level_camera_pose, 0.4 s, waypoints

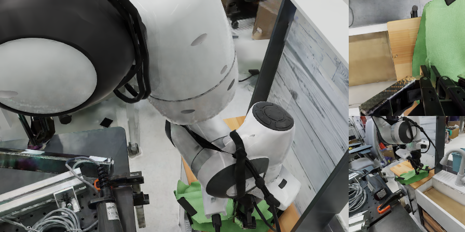R 146 754 367, -2 100 -1, -8 1 100, 9. Camera 814, 0 74 67, 100 0 0
R537688342498600499492501600009

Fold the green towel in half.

R537694341500600500491500600000
